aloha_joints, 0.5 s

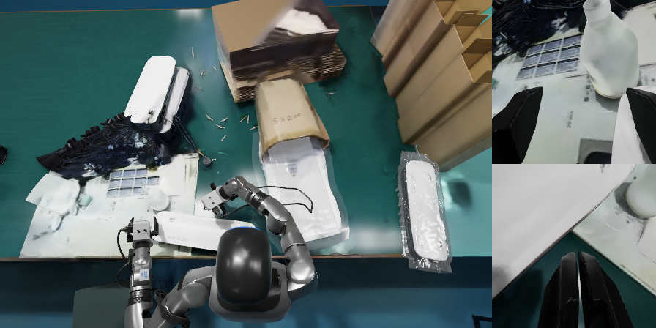R joints -82 -1 58 52 18 -9 65, 251 157 90, -31 70 -64, 80 56 23, 2. L joints 48 52 40 -26 -48 11 4, 203 372 120, 89 25 -39, 12 -94 -32, 66. Camera 7 -2 1007, 42 1 -91, -1 -100 -1
[0.829, 0.906, 0.707, -0.460, -0.831, 0.199, 0.062, 0.80, -1.423, -0.010, 1.020, 0.912, 0.312, -0.154, 1.126, 0.02]

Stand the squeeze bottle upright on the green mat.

[0.546, 0.897, 0.916, -0.471, -0.979, 0.663, -0.033, 0.80, -1.423, -0.010, 1.020, 0.912, 0.312, -0.154, 1.126, 0.02]
